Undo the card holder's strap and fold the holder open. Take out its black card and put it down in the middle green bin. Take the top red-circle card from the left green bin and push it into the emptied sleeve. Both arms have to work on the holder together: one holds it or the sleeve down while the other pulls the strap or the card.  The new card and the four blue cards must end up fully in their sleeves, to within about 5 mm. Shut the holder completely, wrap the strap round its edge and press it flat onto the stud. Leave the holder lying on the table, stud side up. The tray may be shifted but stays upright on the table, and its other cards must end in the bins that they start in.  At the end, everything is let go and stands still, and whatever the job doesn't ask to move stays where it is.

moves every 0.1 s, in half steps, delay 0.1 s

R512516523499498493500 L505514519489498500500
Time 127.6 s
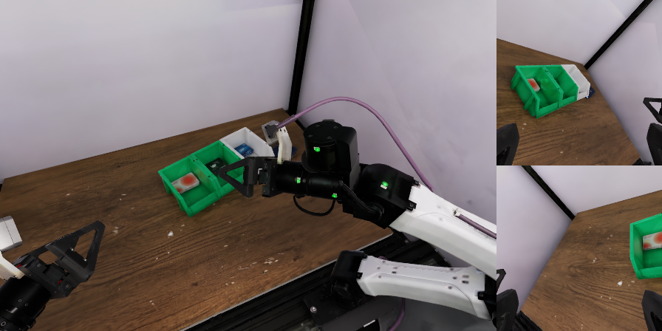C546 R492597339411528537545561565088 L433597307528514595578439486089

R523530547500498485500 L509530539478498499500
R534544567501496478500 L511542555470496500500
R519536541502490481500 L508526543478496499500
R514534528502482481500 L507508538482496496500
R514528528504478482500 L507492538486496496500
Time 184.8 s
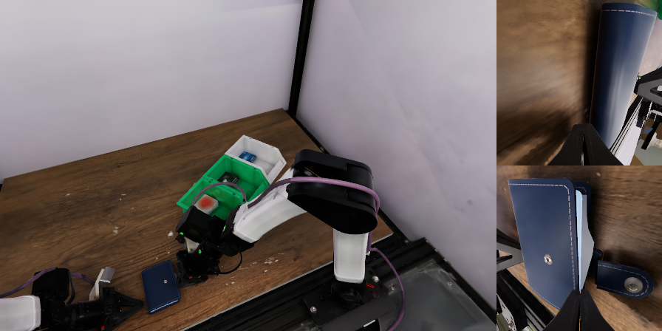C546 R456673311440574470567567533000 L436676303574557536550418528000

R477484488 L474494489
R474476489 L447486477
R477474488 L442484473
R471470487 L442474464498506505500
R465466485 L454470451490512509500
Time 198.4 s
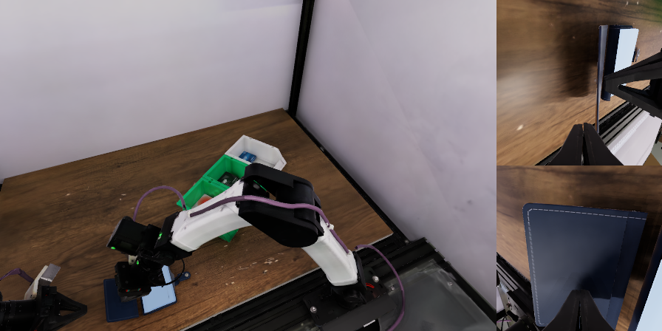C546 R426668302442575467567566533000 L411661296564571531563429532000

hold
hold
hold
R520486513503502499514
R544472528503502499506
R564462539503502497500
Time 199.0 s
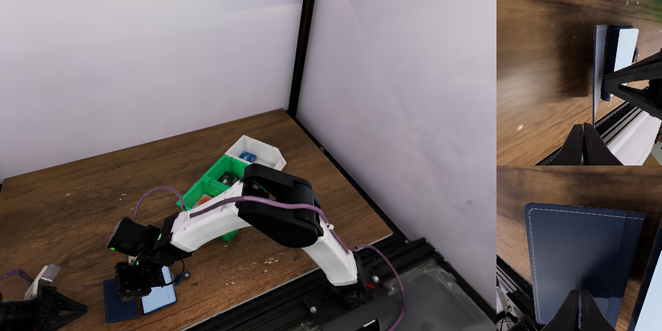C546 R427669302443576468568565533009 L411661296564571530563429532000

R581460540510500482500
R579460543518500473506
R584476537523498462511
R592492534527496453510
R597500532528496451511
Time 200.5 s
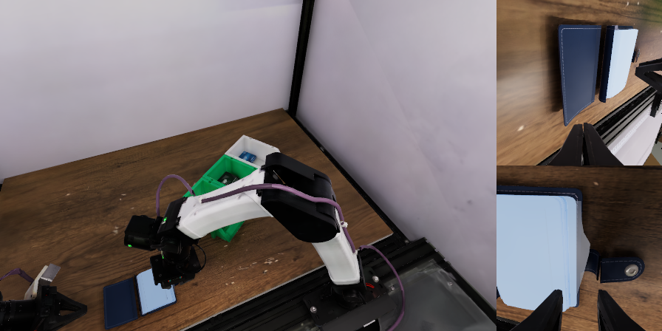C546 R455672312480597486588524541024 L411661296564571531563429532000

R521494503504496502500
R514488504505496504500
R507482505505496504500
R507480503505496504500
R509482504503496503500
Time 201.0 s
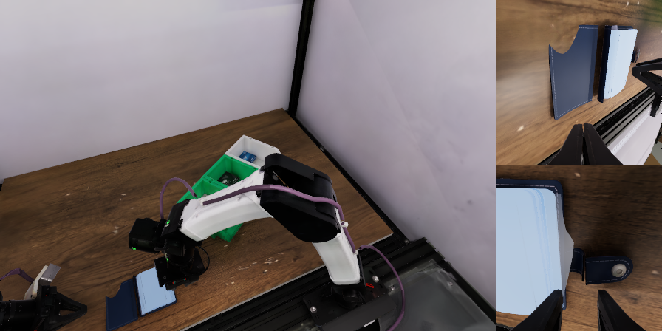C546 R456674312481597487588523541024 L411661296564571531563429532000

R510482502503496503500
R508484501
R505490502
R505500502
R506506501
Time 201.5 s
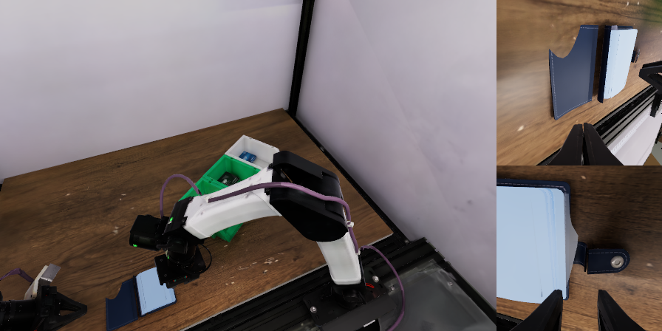C546 R456671312479597488587525543024 L411661296564571531563429532000

R506506501
R504504500
R502504501
R502504501
R502502501
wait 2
R497510497 L527502514
R492520492500504500500 L553502528500502500500
R489522491 L561502531
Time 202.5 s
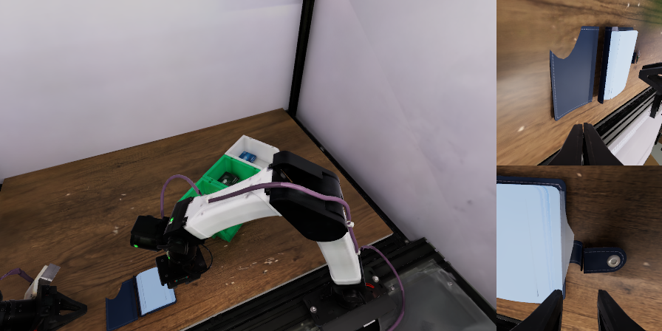C546 R457671312480597488587524543024 L412662297563571529564430532000

R491528492 L558514527501500498500
R492532494 L541530522
R493534495 L523548512500494496500
R495534496 L514554504
R493530497 L504552502
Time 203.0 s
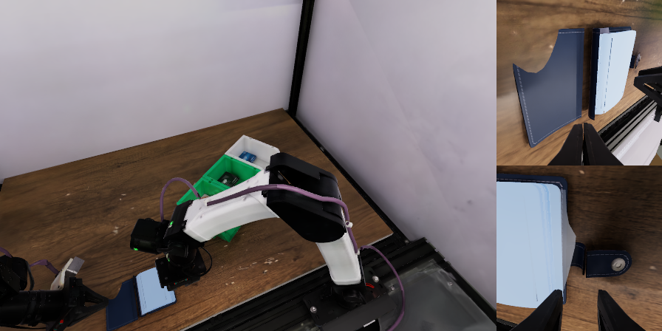C546 R457673312479597488587524543024 L419667301564572528565431531000

R493526497 L502546501
R493522497 L502536501
R495520496 L503530499
R495520496 L505526498
R497518497 L507524494
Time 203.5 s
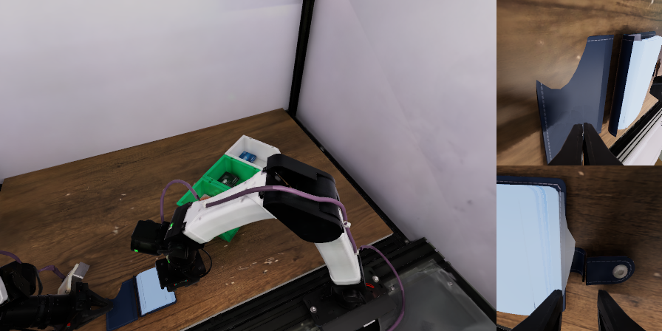C546 R456675311479597488587524542024 L418674301563572528565431532000

R499512497 L509524495
R498504499 L510522493
L510518493
L510512493
L510508493
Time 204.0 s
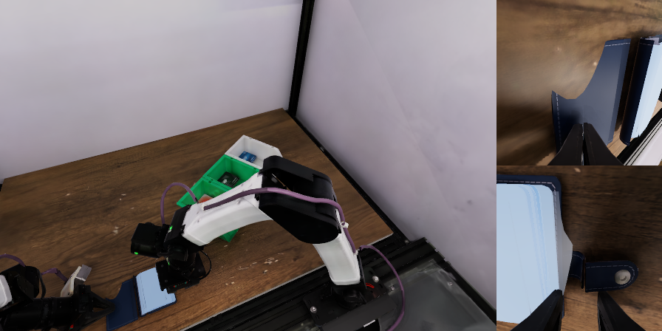C546 R456676311479597488588524541024 L418676302563572529564430532000

L510508491
L510508491
L510508491
L508508491
L507508490
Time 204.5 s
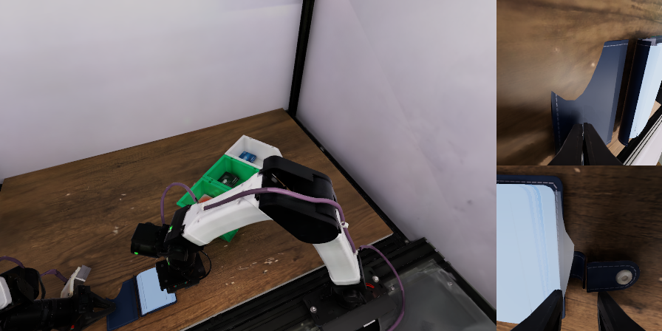C546 R456676311479597488588524541024 L419676302564570531563429531000

L505508489
L505506489
L505506489495502502500
L504506491495502502500
L502506490495502502500
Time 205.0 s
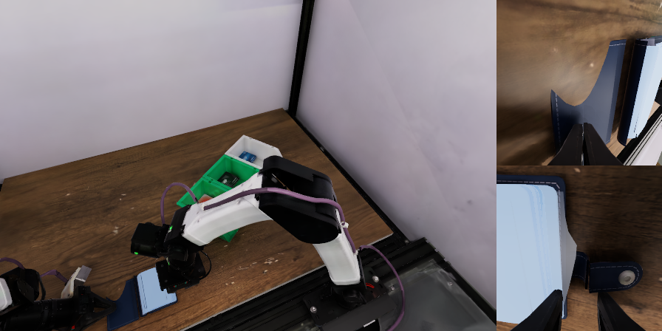C546 R456676311479597488588524541024 L419676302564570532563428531000

L502506490
L502506490
L501506492
L501506492
L501506492
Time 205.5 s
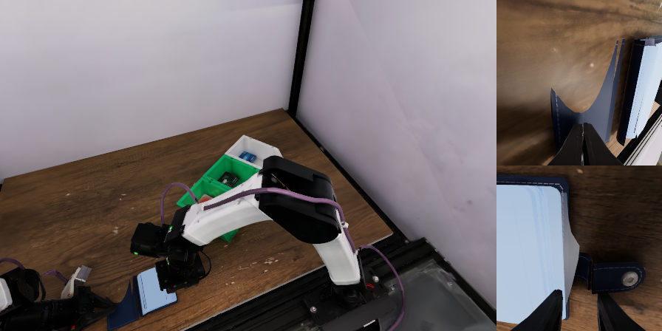C546 R456676311479597488588524541024 L419677302564570532563428531000

L501504492
L503504493
L503504493
L503504493
R503504499 L502502495
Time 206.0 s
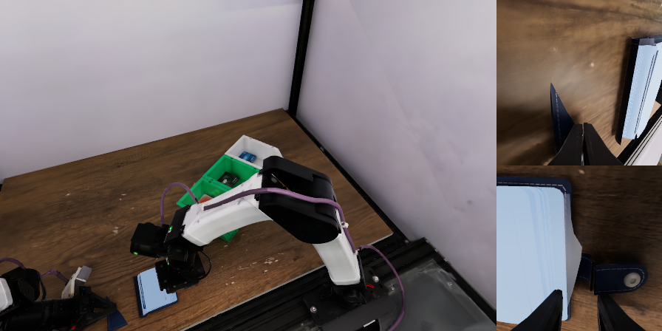C546 R455676311479597488588524541024 L419677302564570531563429530000

L502502495
L502502495
L502502495
L502502495
L502502495
L502502495
R503506499 L502502495
R503508499 L502502495
R503508499 L502502495
R503508499 L502502495
R503508499 L501502494
R503508499 L502502495
R503508499 L502502495
R503508499 L502502495
R503508499 L501502494
R503508499 L502502495
R503508499 L502502495
R503508499 L502502495
R503508499 L502502495
R503508499 L502502495
R503508499 L502502495
R503506499497498501500 L502502495
R500504500497496503500 L501502494
R500504500497496503500 L501502494
R501504498 L502502495
R503504499 L502502495
R502504501 L501502494
R502504501 L502502495
R502504501 L502502495
R502504501 L502502495
R502504501 L501502494
R502504501 L501502494
R502504501 L502502495
R502504501 L502502495
R502504501 L502502495
R502504501 L502502495
R504504502496498505500 L501502494
R504504502494498508500 L501502494
R504504502495498507500 L502502495
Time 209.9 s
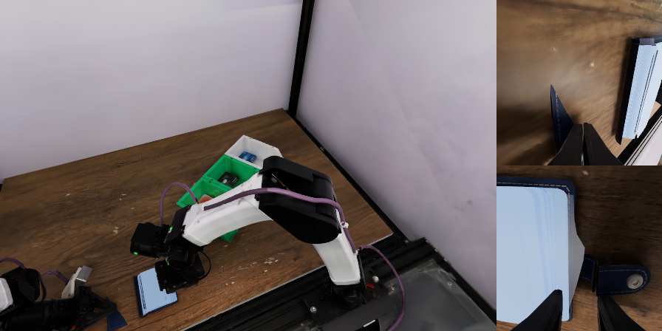C546 R455676311477597488587526542024 L419677302564570531563429530000

R504504502496498505500 L502502495
R504504502 L502502495
R505504502 L501502494
R505504502 L502502495
R505506502 L502502495
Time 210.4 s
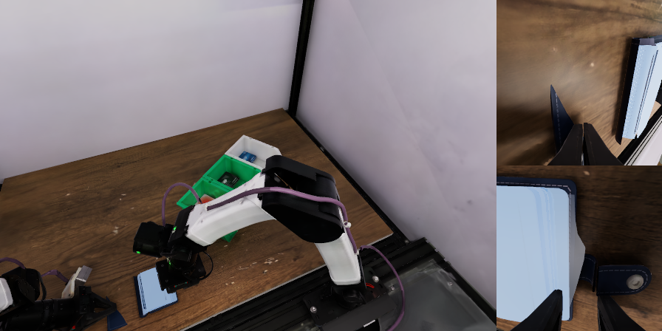C546 R455676311475596487586528542024 L419677302564570531563429530000

R505504502 L502502495
R505504502 L501502494
R505504502 L501502494
R505504502 L502502495
R505504502 L502502495
R505504502 L502502495
R505504502 L501502494
R502504501 L501502494
R500504500 L502502495
R496502498497498501509 L502502495
R495502498497498501509 L502502495
R493502495496498498511 L501502494
R493502495496498498507 L501502494
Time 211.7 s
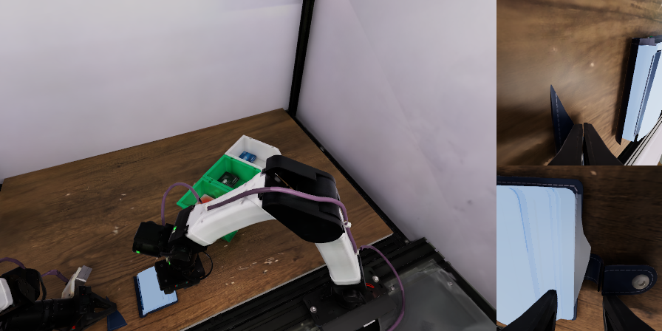C546 R454675311474596486586530542034 L419677302564570531563429530000

R495504496 L502502495
R499504497 L502502495
R499504497 L501502494
R499504497 L501502494
R499504497 L502502495
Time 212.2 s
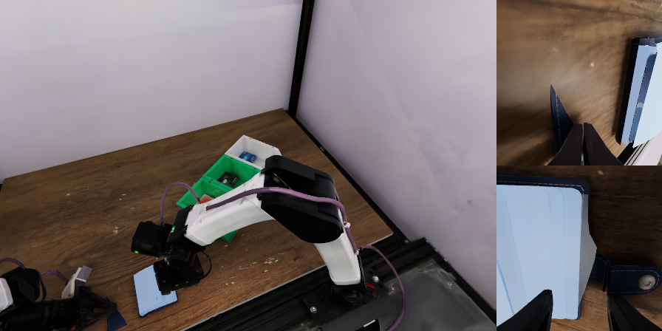C546 R454675310474596486586530542038 L419677302564570531563429530000

R499504497 L502502495
R499504497 L501502494
R499504497 L501502494
R499504497 L501502494
R499504497 L502502495
R499504497 L502502495
R499504497 L501502494
R499504497 L501502494
R495498496501498494500 L502502495
R491490496502498490500 L502502495
R482484492501498492491 L502502495
R476478490502500495491 L502502495
R474472491499500502485 L501502494
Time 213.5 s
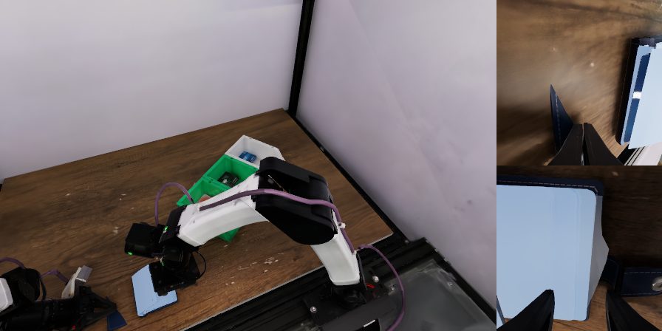C546 R451675309477596486586527543030 L419677302564570531563429530000

R470466489498502505490 L501502494
R457458488490502518482 L502502495
R444450484484502528488 L502502495
R427446481477502542484 L502502495
R403440473471500557491 L502502495
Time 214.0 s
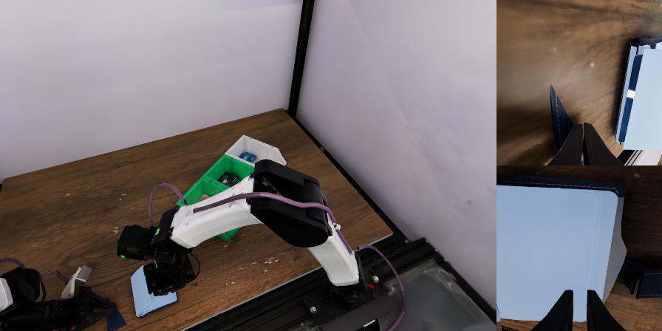C546 R449674308476596486586528543003 L419677302564570531563429530000

R395442470468500569500 L501502494
R405446472469500567500 L501502494
R430452480475500552500 L502502495
R439460484481500538500 L502502495
R449468486486500527500 L501502494
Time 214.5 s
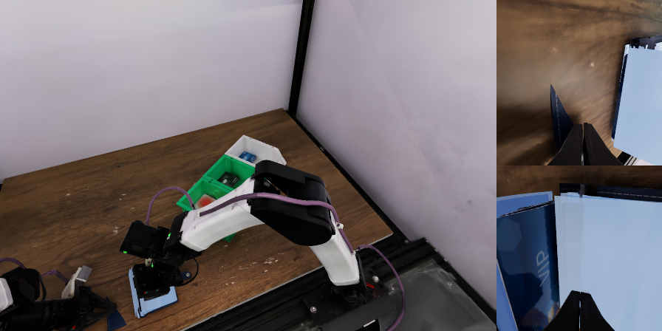C546 R437672304450582473574557537000 L419677302564570531563429530000

R455474489489500519500 L501502494
R461480489491500516500 L502502495
R465480489494500513500 L502502495
R466482487495500511500 L501502494
R468480488495500511500 L501502494
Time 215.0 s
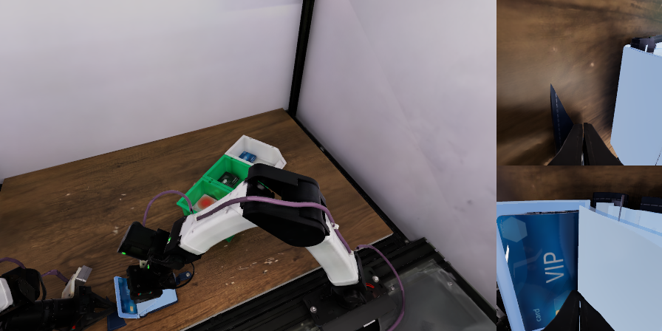C546 R432673302445578470570562534000 L419677302564570531563429530000

R469476491496502509500 L502502495
R474474495496500509500 L502502495
R476474496497500507500 L501502494
R482476496497500507500 L501502494
R484476497497500507500 L502502495
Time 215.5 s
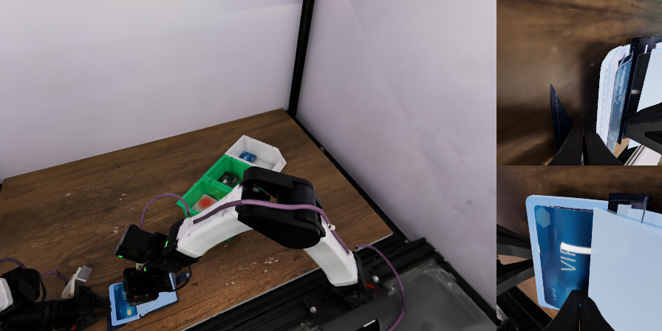C546 R430673301444577470569564534000 L419677302564570531563429530000

R484476497497500507500 L502502495
R486476496498500505500 L501502494
R486478496498500505500 L501502494
R488478497498500505500 L502502495
R490480498 L502502495
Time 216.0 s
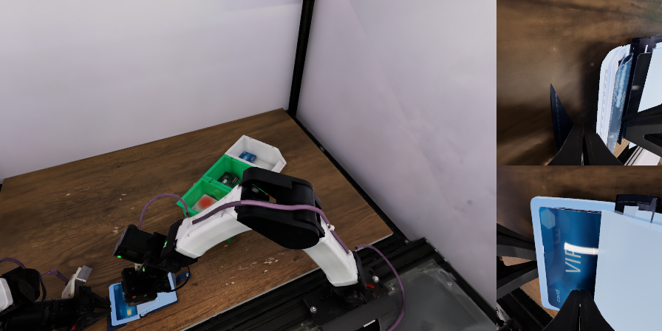C546 R429673301443576470569564533000 L419677302564570531563429530000

R493482501 L501502494
R495484502 L501502494
R497488501 L501502494
R497490501 L502502495
R497490503 L502502495
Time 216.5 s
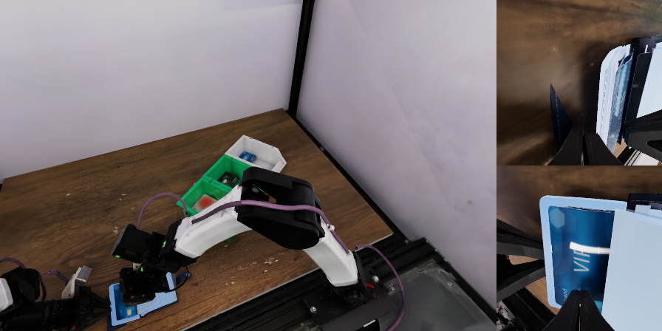C546 R428672300442576469568565533000 L419677302564570531563429530000

R497490503 L501502494
R497490503 L501502494
R498492504 L501502494
R499492502 L502502495
R499492502 L501502494
R499492502 L501502494
R499492502 L502502495
R499492502 L502502495
R500494500 L501502494
R500496500 L501502494
L501502494
L502502495
L502502495
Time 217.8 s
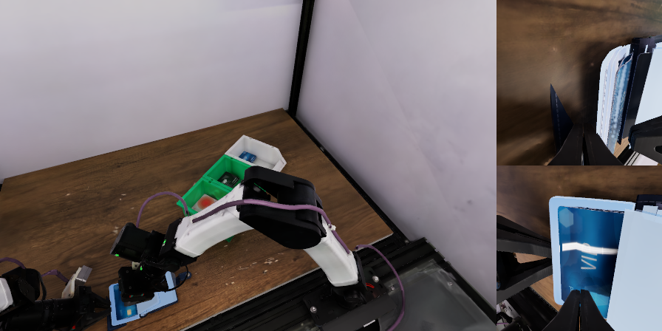C546 R428670300442575469568566533000 L419677302564570531563429530000

L501502494
R525492513 L501502494
R550480526 L501502494
R572470534 L502502495
R581480544 L502502495
R577500543 L501502494
R573524532501494494500 L501502494
R562532523501494494500 L501502494
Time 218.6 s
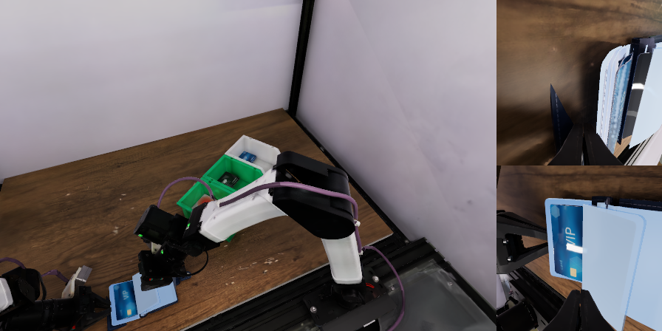C546 R441664308440574470568567531000 L419677302564570531563429530000

R549526517502492496500 L501502494
R533516510501494498500 L502502495
R521516507504494495500 L502502495
R516524507506494492500 L501502494
R518530508506496487500 L501502494
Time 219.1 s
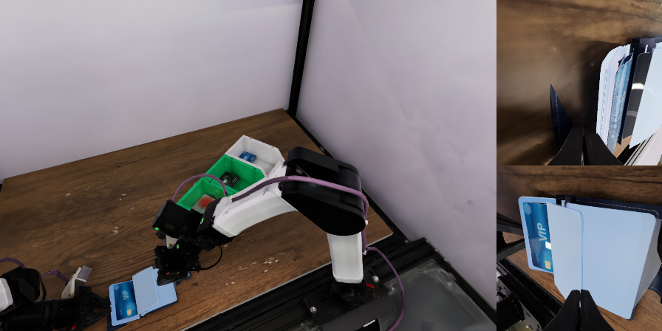C546 R446666311441575470568566532000 L419677302564570531563429530000

R520536509507496484500 L502502495
R520540513509498480500 L501502494
R520542515509498480500 L501502494
R519544517509500480500 L501502494
R520546513507500479500 L501502494
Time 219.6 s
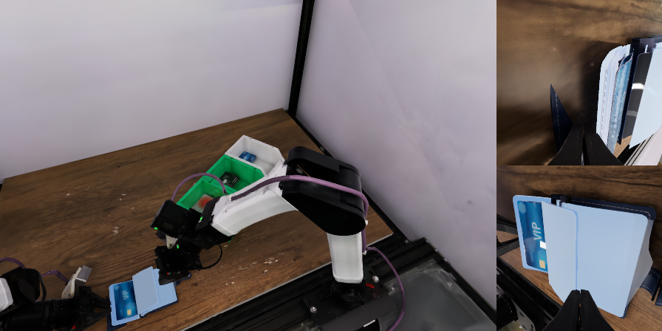C546 R447666311444577471569563535000 L419677302564570531563429530000

R519546511504500480500 L501502494
R516544509503500484500 L501502494
R516542507502500486500 L502502495
R515542506502500486500 L502502495
R515542506502500486500 L501502494
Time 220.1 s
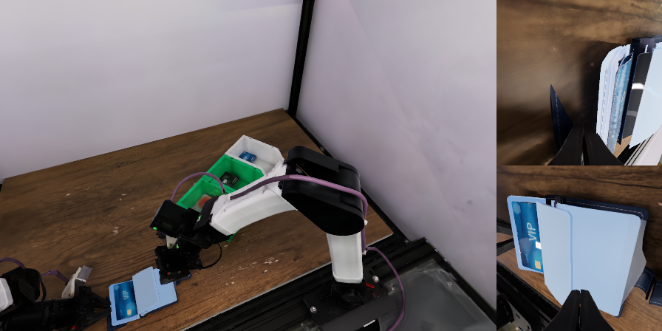C546 R447667312446579472571561535000 L419677302564570531563429530000

R515536506501500487500 L501502494
R509522504501500492500 L501502494
R503504503 L501502494
L502502495
L502502495
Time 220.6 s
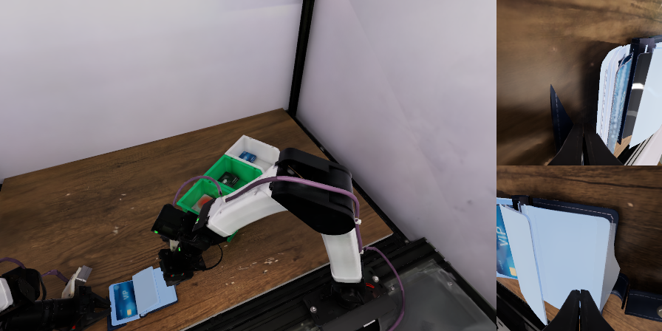C546 R449672313450582472574557536000 L419677302564570531563429530000

L501502494
L501502494
L502502495
R491476496 L502502495
R483454495500504500500 L501502494
R462450483 L501502494
R448458473 L501502494
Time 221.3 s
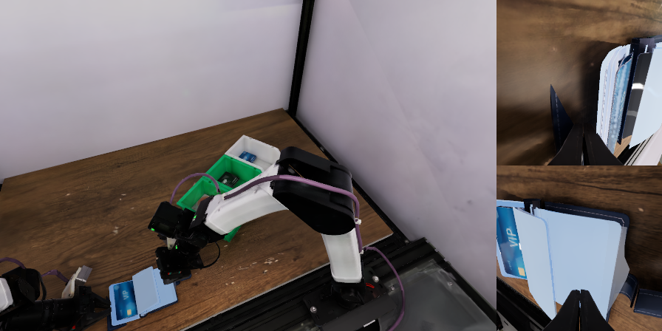C546 R446668314449582473574557536000 L419677302564570531563429530000

R461490470 L501502494
R480524471498502495500 L501502494
R505552485497504492500 L501502494
R511554494496504494500 L501502494
R513546495 L502502495
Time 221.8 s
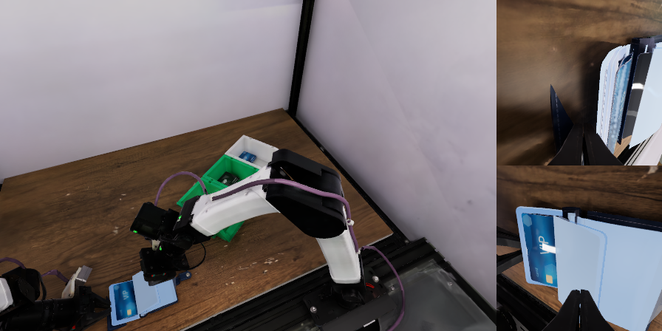C546 R441668311450582474574557536000 L419677302564570531563429530000

R514542497 L501502494
R510530498 L501502494
R509516500 L501502494
R509506500 L501502494
R514506502 L501502494
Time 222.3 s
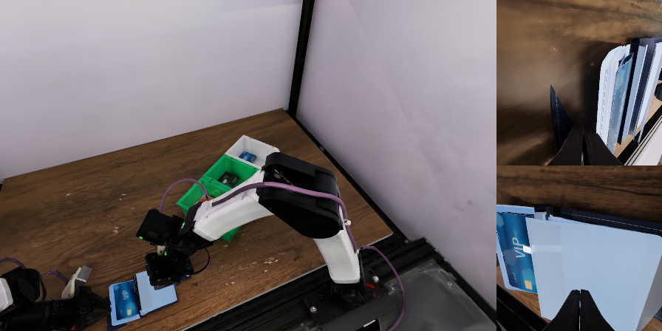C546 R443672310451583474574556536000 L419677302564570531563429530000

R520506504 L502502495
R517504505 L502502495
R510502502 L501502494
R507506499 L501502494
R507504499 L501502494
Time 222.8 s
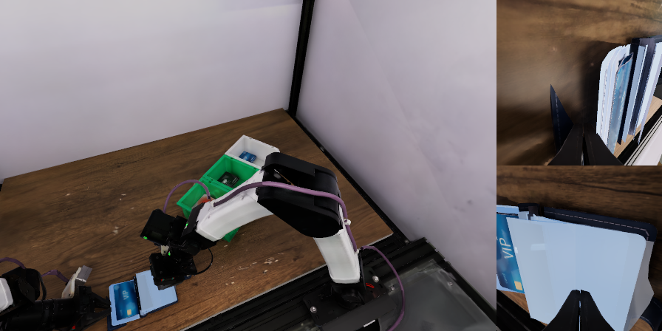C546 R444674311451583473575556535000 L419677302564570531563429530000

R509504500 L501502494
R510504498 L501502494
R509504500 L502502495
R512504499 L501502494
R510504498 L501502494
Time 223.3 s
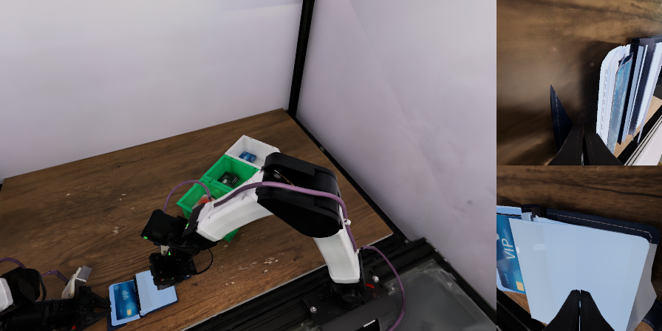C546 R444674311450582473574557535000 L419677302564570531563429530000

R510504498 L501502494
R509504500 L502502495
R509504500 L501502494
R509504500 L501502494
R509504500 L501502494
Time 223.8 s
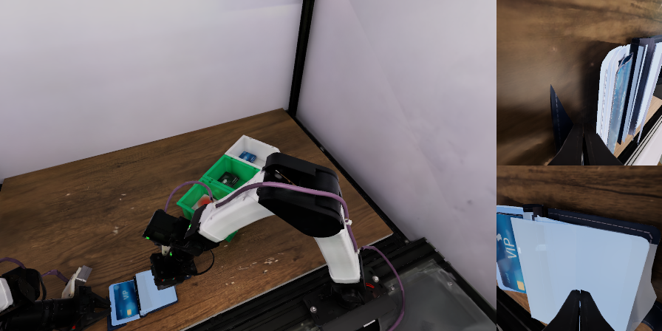C546 R444674311448581473573558535000 L419677302564570531563429530000

R509504500 L501502494
R507504499 L501502494
R507504499 L501502494
R505504498 L502502495
R505502498 L501502494
R504502500 L501502494
R503502499 L501502494
L501502494
L501502494
L502502495
L501502494
L501502494
L501502494
L501502494
R497502501 L501502494
R499506502 L502502495
R501510503 L501502494
R503514503 L501502494
R503514503 L492494492
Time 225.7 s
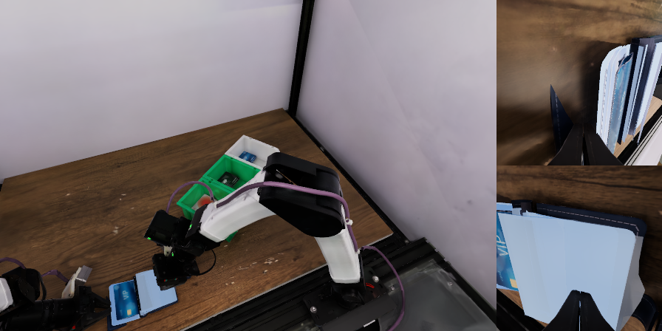C546 R446675311450582473574557535000 L419677302564570531563429530000

R504514502 L484484493
R504514502 L473476486497500497500
R503514503 L464468482501500494500
R503514503 L474460495512500481500
R503514503 L491452511524500469500
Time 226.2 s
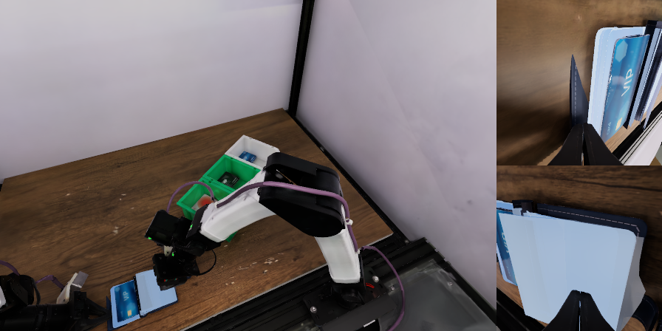C546 R445675311450582472574557535000 L417676296566571526561430536000

R504512502 L507446525535500461500
R504512502 L516440533542496453500
R503514503 L522442540541494461506
R504512502 L522446545540492469506
R503514503 L517452547535490480506
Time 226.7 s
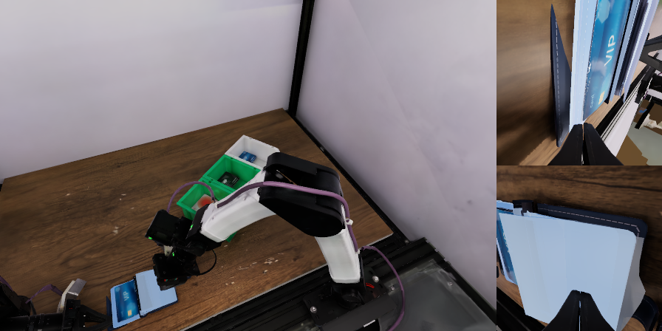C546 R445675311449582472574558535000 L422673294580553528546416529002

R503512503 L517462540528490486507
R503514503 L515468535524488491507
R504512502 L510472537524488495506
R503512503 L503474543523486497500
R504512502 L500474546523486497500
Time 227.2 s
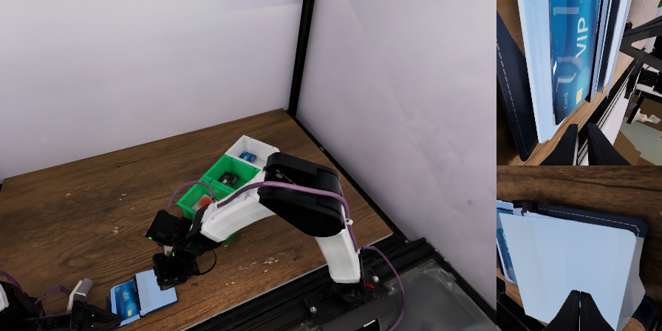C546 R445675311449582472574558535000 L428672294583549528542413526007

R504512502 L500476544521486496500
R504512502 L499474543522486494500
R503514503 L494472543522486494500
R503514503 L489470545522486494500
R504514502 L485470544522488494500
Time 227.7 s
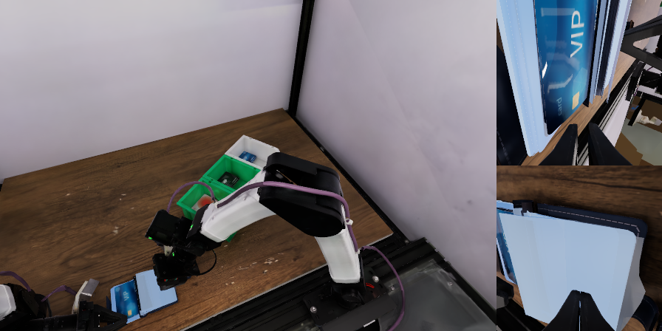C546 R445675311449582472574558535000 L430673294582549529542413527007

R503512503 L486468542522488494500
R503512503 L487468540522488494500
R504512502 L487468540522488494500
R504512502 L488470536521490496500
R504514502 L492476529517492496500
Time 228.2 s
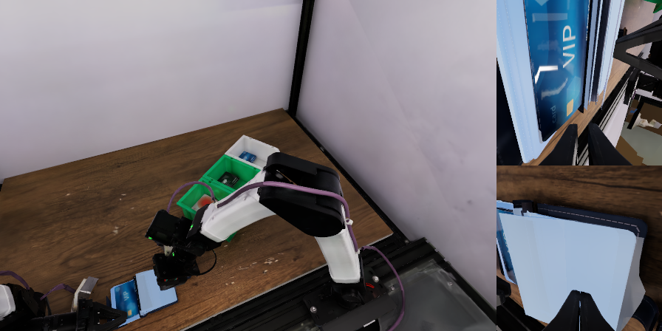C546 R445675311449582472574558535000 L429671296581547534541412523007

R503512503 L492482523511494496500
R504512502 L494490515506496496500
R504512502 L496496509
R504514502 L497500503
R503512503
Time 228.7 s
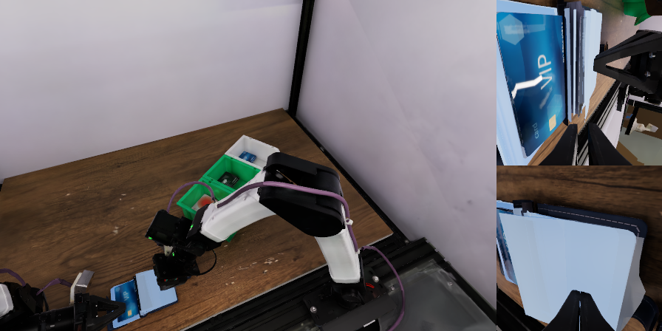C546 R445675311449582472574558535000 L428668300581544538539410519007

R503512503 L499504497
R503512503 L499504497
R503512503 L502504496
R504514502 L502504496
R504514502 L501502498
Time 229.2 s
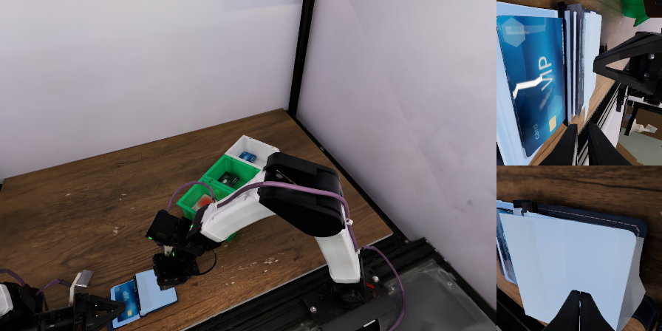C546 R445675311449582472574558535000 L428669300581544539539410520007

R503512503 L501502498
R503512503
R503512503
R504514502 L501504513
R503512503 L502506525
R503512503 L503508532
R504512502 L504508535
R504512502 L503506534
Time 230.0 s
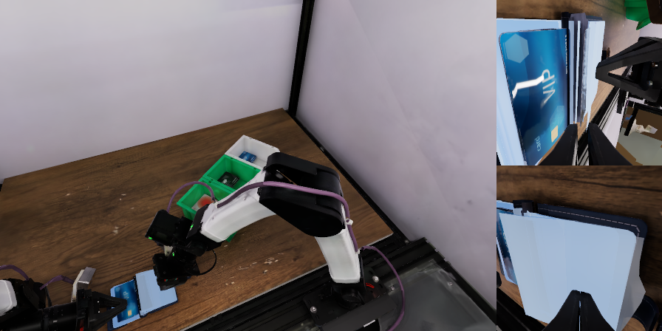C546 R445675311449582472574558535000 L428670302581545537539411521007

R504514502 L502504531
R503512503 L502502529
R504512502 L502500525
R504512502 L506502520
R504514502 L507506518
